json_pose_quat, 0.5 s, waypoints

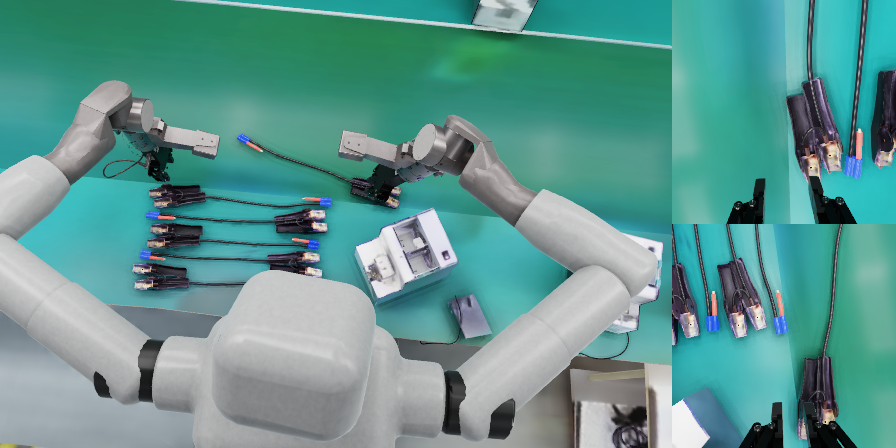R 419 -83 146, 5 41 -91, 99 -12 0, 17. L 437 367 89, -1 0 -100, -100 0 1, 36. Camera -16 -40 1217, 31 2 -95, 10 -99 1
{"right": {"position": [0.419, -0.083, 0.146], "rotation": [0.140, -0.732, -0.647, -0.160], "gripper": 0.017}, "left": {"position": [0.437, 0.367, 0.089], "rotation": [0.004, 0.706, -0.708, -0.001], "gripper": 0.036}}

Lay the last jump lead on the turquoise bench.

{"right": {"position": [0.458, -0.046, 0.106], "rotation": [0.118, -0.774, -0.604, -0.150], "gripper": 0.018}, "left": {"position": [0.459, 0.431, 0.105], "rotation": [0.001, 0.708, -0.706, -0.001], "gripper": 0.048}}
